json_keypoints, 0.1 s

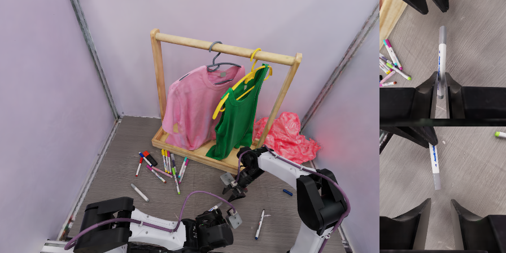R 241 -82 82, -40 66 -63, 85 53 1, 32. L 166 -7 70, 74 -34 -58, -66 -52 -54, 12. Camera -104 59 864, 68 4 -73, 7 -100 1
{"right": {"points": [289.3, -161.3, 157.4, 218.8, -95.7, 81.2, 262.7, -68.2, 81.9]}, "left": {"points": [77.2, 34.2, 139.8, 155.0, -14.9, 61.1, 176.4, 1.9, 78.3]}}

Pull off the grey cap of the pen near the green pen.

{"right": {"points": [285.4, -162.5, 156.8, 212.4, -100.4, 79.9, 256.4, -71.7, 79.2]}, "left": {"points": [76.3, 29.0, 147.0, 157.4, -22.7, 74.6, 170.9, -12.0, 84.8]}}
